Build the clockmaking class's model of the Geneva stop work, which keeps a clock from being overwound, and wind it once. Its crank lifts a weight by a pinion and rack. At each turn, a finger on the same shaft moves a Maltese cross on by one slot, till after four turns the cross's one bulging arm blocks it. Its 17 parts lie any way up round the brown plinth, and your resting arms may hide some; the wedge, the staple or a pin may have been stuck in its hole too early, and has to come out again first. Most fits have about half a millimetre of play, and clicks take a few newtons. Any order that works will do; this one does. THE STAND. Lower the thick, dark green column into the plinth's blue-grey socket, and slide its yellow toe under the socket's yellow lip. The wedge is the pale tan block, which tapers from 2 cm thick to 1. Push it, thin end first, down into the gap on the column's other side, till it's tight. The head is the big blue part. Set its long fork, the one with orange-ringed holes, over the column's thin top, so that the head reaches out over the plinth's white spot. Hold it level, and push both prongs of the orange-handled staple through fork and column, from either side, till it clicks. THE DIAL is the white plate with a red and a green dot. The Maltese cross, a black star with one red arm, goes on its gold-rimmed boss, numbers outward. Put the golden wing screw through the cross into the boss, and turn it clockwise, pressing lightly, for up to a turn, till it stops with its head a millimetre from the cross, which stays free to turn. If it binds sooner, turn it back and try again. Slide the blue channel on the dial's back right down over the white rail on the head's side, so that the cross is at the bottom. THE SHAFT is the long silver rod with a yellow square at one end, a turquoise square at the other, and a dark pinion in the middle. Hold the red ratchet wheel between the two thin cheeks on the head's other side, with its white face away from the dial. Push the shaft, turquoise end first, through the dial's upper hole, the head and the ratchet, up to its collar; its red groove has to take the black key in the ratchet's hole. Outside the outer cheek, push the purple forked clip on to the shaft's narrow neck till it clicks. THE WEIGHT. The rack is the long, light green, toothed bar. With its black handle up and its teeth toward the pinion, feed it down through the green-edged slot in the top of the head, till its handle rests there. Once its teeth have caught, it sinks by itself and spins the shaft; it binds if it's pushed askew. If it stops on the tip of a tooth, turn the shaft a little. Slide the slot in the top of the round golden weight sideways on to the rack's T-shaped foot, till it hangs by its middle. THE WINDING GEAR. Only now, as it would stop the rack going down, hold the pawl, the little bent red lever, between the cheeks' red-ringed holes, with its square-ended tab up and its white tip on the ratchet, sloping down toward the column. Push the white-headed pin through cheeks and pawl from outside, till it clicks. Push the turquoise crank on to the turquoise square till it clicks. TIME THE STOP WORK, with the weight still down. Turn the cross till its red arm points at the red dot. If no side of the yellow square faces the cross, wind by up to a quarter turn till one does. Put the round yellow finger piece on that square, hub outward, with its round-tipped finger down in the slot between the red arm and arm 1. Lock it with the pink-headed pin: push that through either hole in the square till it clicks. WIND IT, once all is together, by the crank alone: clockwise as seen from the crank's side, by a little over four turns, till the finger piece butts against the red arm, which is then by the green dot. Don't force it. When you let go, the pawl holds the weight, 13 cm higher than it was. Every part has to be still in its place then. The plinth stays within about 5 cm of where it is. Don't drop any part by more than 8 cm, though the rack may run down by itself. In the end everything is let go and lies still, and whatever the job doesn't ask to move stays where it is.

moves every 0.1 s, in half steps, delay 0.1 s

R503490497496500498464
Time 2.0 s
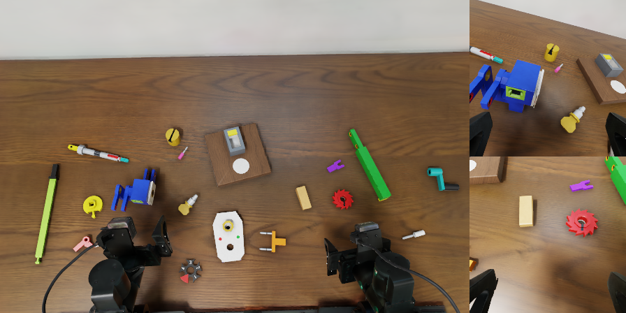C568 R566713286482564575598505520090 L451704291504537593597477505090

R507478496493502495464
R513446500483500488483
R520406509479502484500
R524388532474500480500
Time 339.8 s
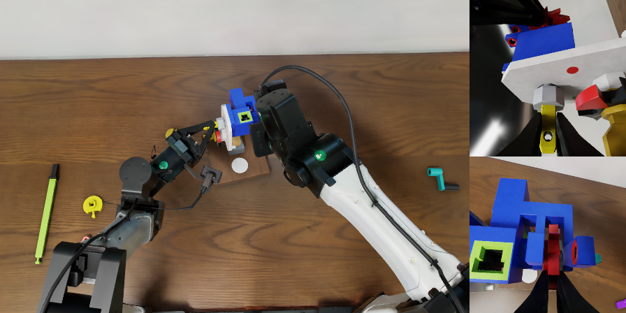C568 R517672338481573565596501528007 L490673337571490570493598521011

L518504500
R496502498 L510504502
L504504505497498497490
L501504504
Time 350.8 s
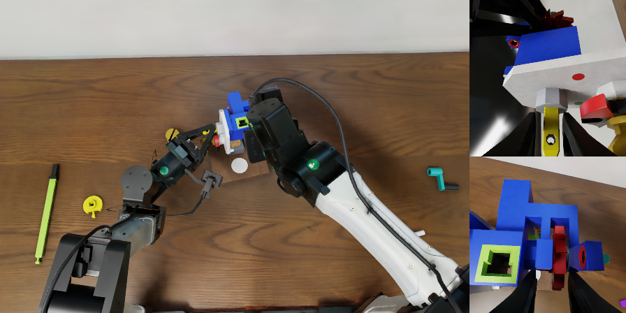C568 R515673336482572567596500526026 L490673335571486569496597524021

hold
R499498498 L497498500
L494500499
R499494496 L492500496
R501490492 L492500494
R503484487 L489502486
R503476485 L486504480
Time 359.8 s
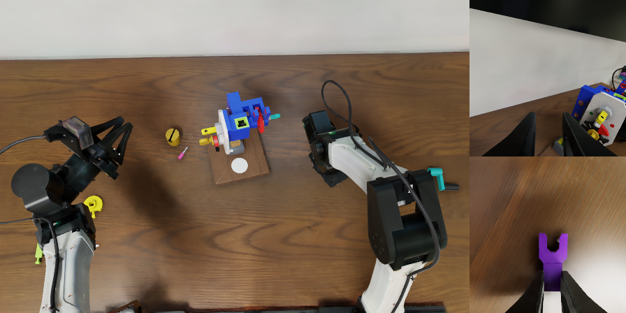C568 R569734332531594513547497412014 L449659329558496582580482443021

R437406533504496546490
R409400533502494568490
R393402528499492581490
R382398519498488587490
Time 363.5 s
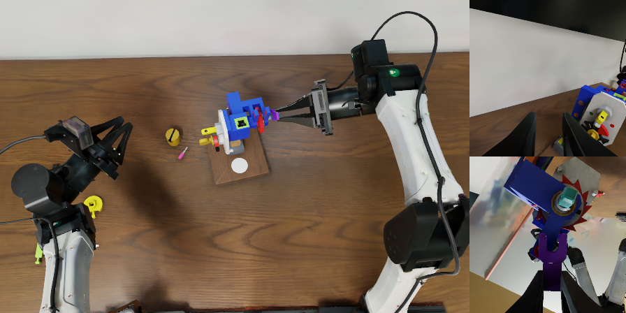C568 R523662335404528495520553418014 L449659329558496582580482443021

R496518495493500498490
R496518495493500498490
R495518494493500498490
R496514495493500498490
R497508497
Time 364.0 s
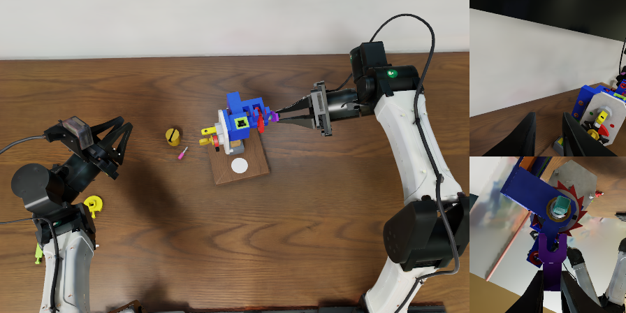C568 R523664335404528495520551417014 L449659329558496582580482443021

R499504498
R499504498
R499504498
hold
R499504498
hold
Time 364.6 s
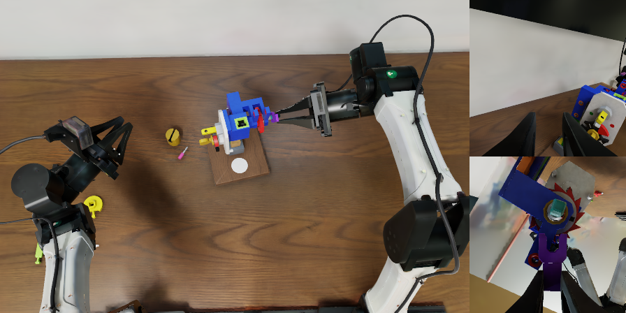C568 R523664335404529495520551416014 L449659329558496582580482443021

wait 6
R498502501
R497506500
R497504500
hold
R500496503
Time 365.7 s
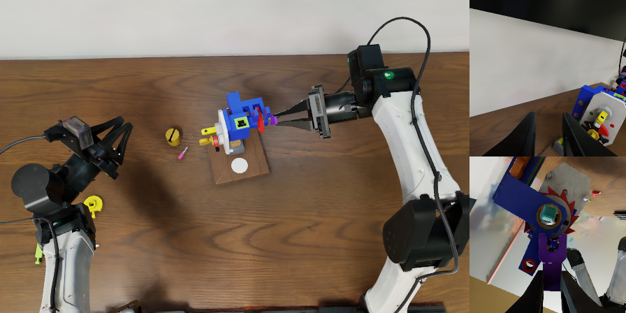C568 R522666335405529494520549415014 L449659329558496582580482443021

R500496503
R500496503
hold
hold
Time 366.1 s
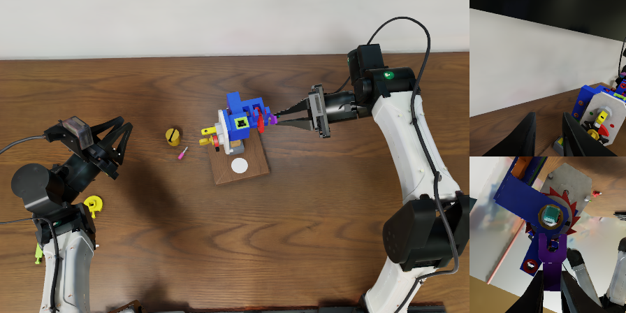C568 R522666335405529494520550416014 L449659329558496582580482443021

hold
R503500503
R504502505
R504504507
R504504507
R501506507
R499504506
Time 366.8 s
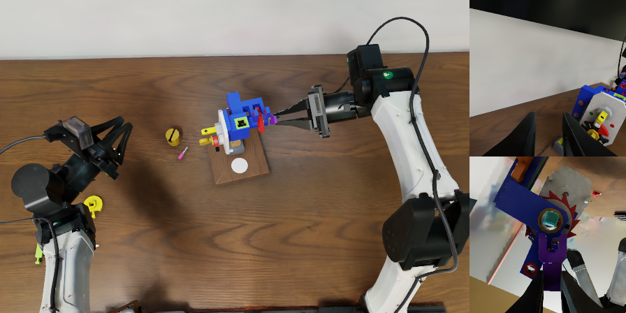C568 R522666336405529494520549415014 L449659329558496582580482443021

R498504507
R498508504
R498508504
R498510504
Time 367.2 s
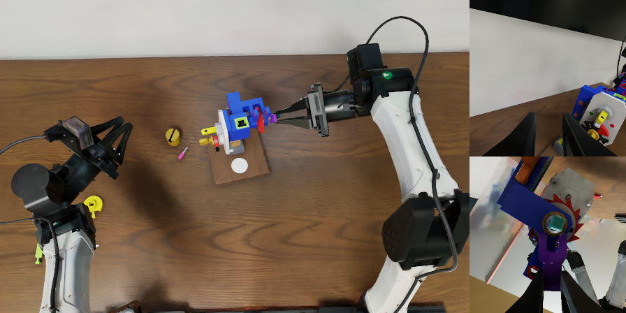C568 R522667336404529495520551416014 L449659329558496582580482443021

R499510506
R499512506
R498510504
R500508503
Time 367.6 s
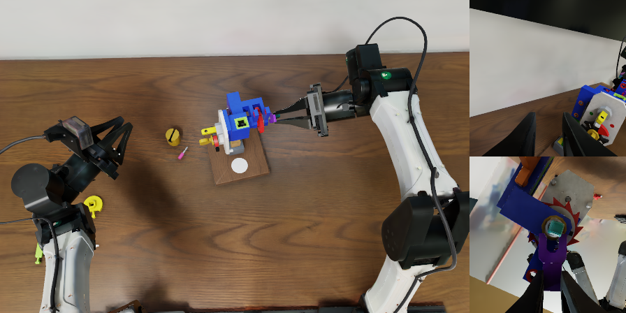C568 R522667337404529495520551416014 L449659329558496582580482443021

R500506503
R500506503
R500506503
R500506503
hold
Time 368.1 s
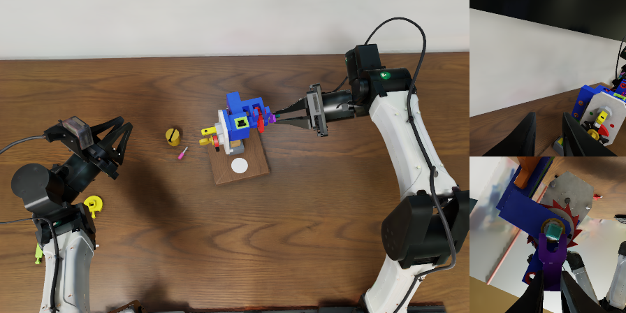C568 R522668337404529494520550416014 L449659329558496582580482443021

hold
hold
hold
hold
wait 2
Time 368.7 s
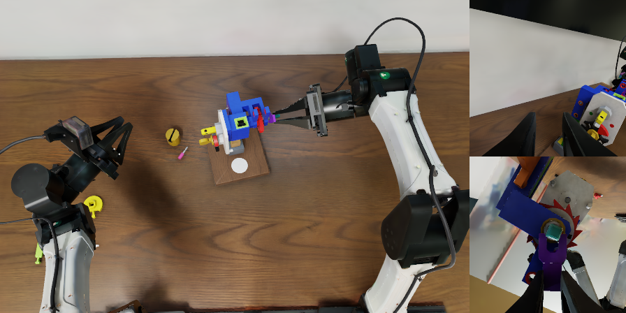C568 R522668337404528494520550416014 L449659329558496582580482443021

hold
R500506503
R499510506
R498512507
R498514507
R497514505499500496490
R498518507498500494490
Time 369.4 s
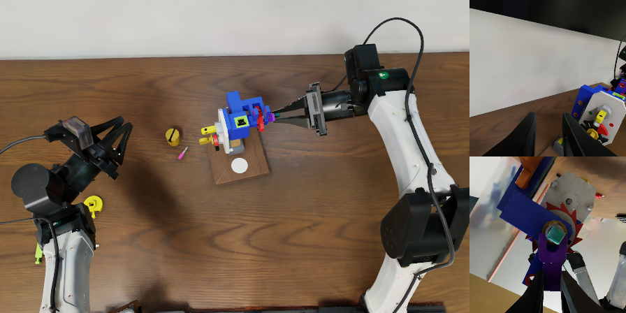C568 R521668338404527494519551416014 L449659329558496582580482443021

R499522508499500493490
R499526508500502490490
R500530510498502488490
R503534510499502486490
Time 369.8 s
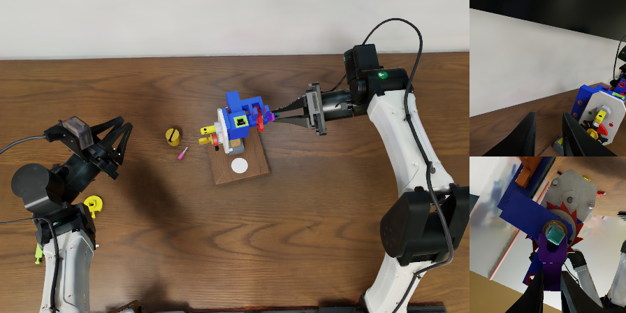C568 R521668338404526494519551416014 L449659329558496582580482443021

R502532509500502487490
R502532509500502487490
R501528507500502487490
R501524504500502490490
R501520504500500490490
R500518503501500492490
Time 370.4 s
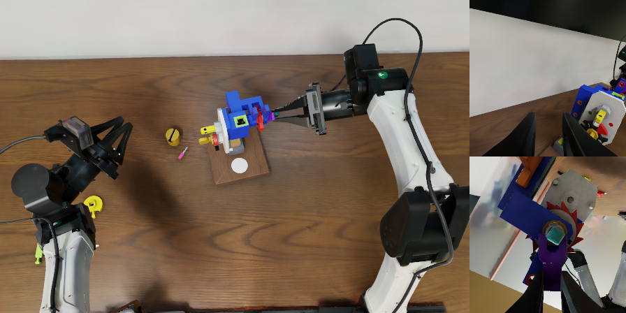C568 R521668338403525494519550416014 L449659329558496582580482443021

R500518503502500490490
R501518504502500490490
R501518504502500490490
R500518503504500492490
R501518504504500492490
R501518504502500490490
R501516504502500490490
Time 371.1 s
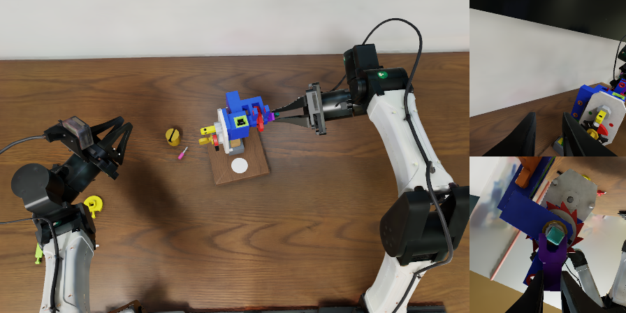C568 R521668338404526494519550415014 L449659329558496582580482443021

R501516504501500492490
R501516504502500493490
R501516504502502493490
R501516504502502493490
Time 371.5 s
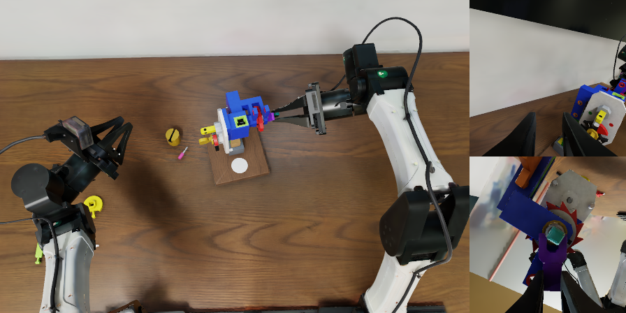C568 R521668338404526494519550416014 L449659329558496582580482443021

R500516503499502493490
R501518502499502493490
R501518502499502493490
R503510500496500493490
R503502500495498491490
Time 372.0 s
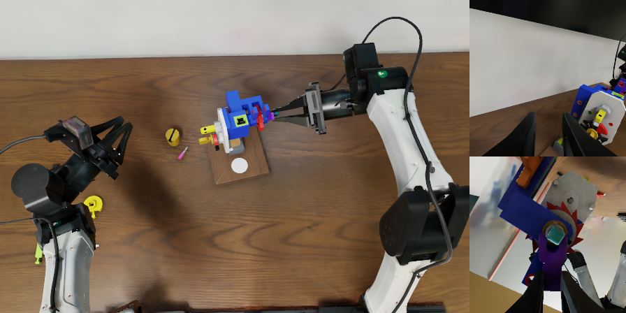C568 R521668338404527494519550416014 L449659329558496582580482443021

R503500500499500493490
R502488499508500501490
R501478492508502501490
R498480488507502499490
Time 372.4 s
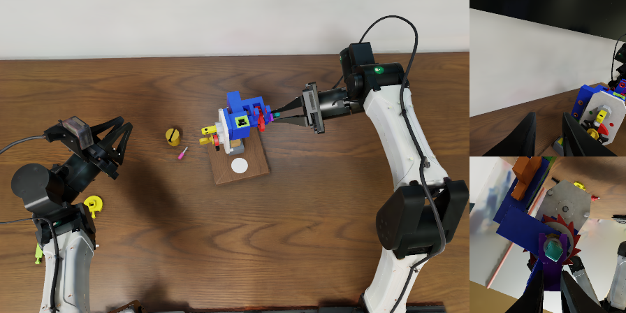C568 R521670339405530493522548415014 L449659329558496582580482443021

R500480490502502499490
R499480493497502497490
R502480496496504498490
R504480502
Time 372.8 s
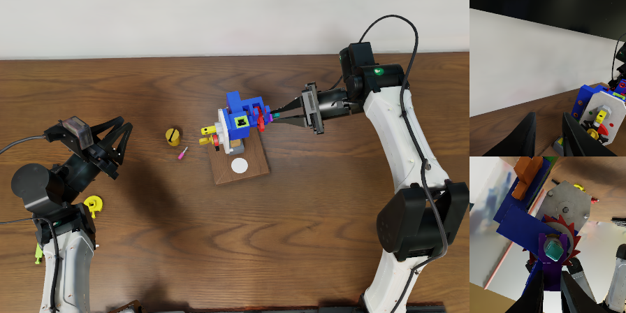C568 R520670339405532493523549416014 L449659329558496582580482443021

R507480505494502502490
R509482505
R509484505499500506490
R511486504504500507490
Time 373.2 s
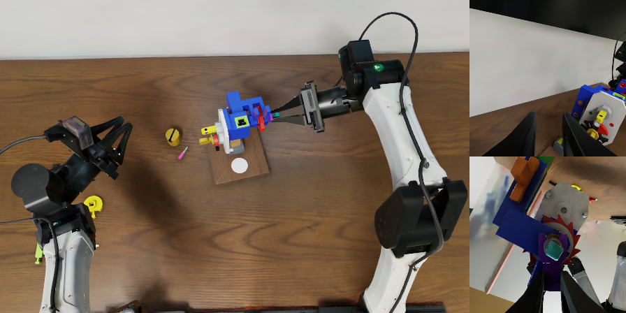C568 R521670339406533492523545414014 L449659329558496582580482443021

R513488503505500509490
R513490500505500509490
R507488496505500509490
R505486491505500509490
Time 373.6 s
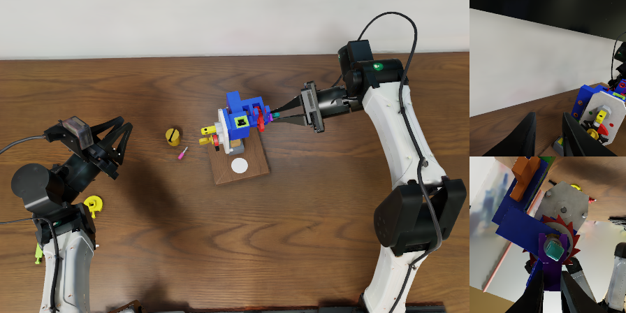C568 R520670339406533491525548416014 L449659329558496582580482443021

R504486489504502507490
R504482489505504506490
R504482492501504502490
R502484490497506500490
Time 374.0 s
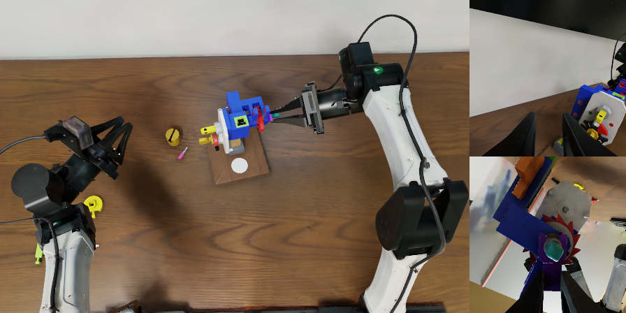C568 R520670339405531492523551417014 L449659329558496582580482443021

R501484494496506498490
R501486494495506497490
R503486497495504497490
R507486502495504497490
